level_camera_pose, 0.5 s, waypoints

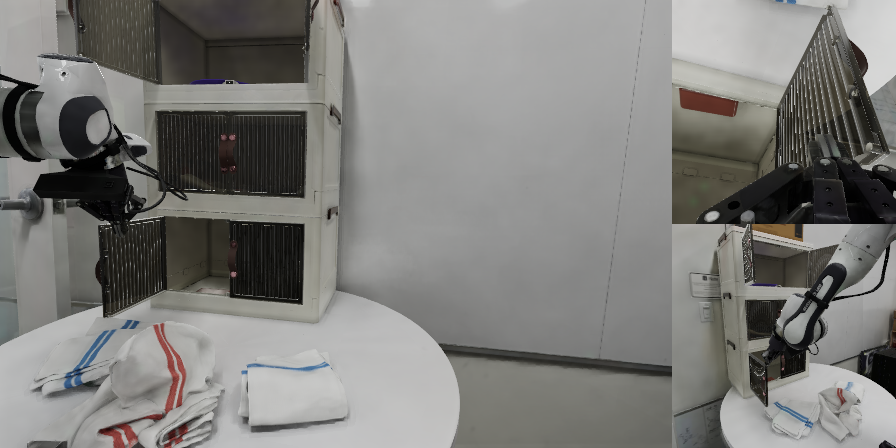R -458 113 702, -9 86 50, -99 -1 -16, 0. Camera 347, 0 12 99, 100 -3 0
R385528425491586550401499484000

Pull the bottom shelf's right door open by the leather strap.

R378530427489586551402500479015
